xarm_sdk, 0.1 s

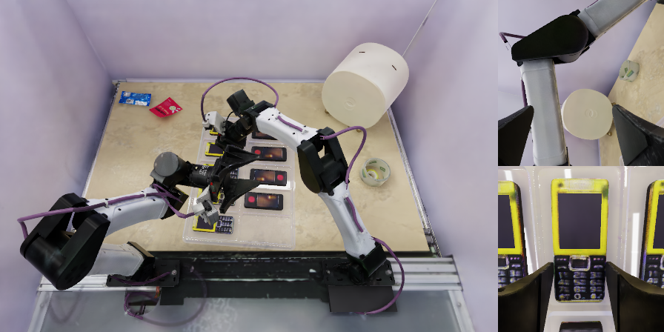R 416 77 30, 4 60 -80, 100 -9 -2, 55. L 196 -5 264, -21 -97 11, -27 -5 -96, 86. Camera -111 11 859, 48 -1 -88, 0 -100 1
right.set_servo_cartesian([415.9, 76.9, 29.5, -178.8, -37.3, 84.2])
right.set_gripper_position(536)
left.set_servo_cartesian([196.0, -5.2, 264.3, -83.6, -14.5, 166.1])
left.set_gripper_position(840)

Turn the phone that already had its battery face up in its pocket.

right.set_servo_cartesian([416.7, 76.9, 25.3, -179.2, -37.5, 84.9])
right.set_gripper_position(430)
left.set_servo_cartesian([196.0, -5.2, 264.2, -83.6, -14.6, 166.1])
left.set_gripper_position(846)
